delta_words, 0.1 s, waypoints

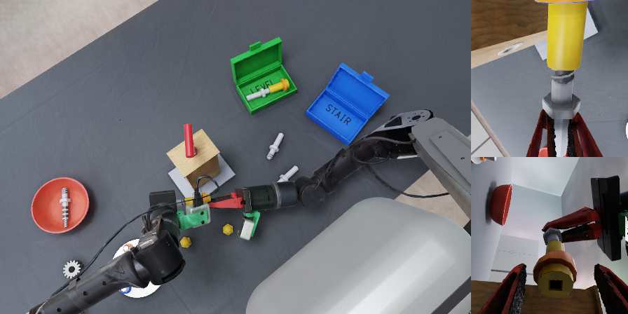R -54 791 123, -98 -15 -14, 18 -95 -24, 48. L -154 776 114, -14 86 49, 6 50 -87, 14. Camera 919, 0 96 28, 100 0 0

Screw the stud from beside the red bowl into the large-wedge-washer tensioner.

R right 2 up 1 away 4 tipaway 0 close 42 L right 6 up 1 away 2 cw 1 close 14
